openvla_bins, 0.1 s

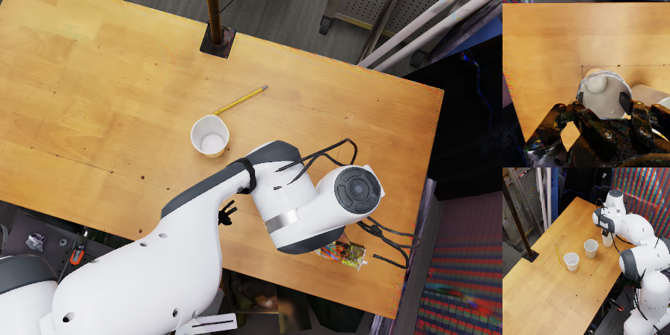R 145 94 949, -2 19 98, -95 -30 4, 58. Camera 1063, 2 -20 -98

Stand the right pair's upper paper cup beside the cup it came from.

128 125 114 128 128 128 188
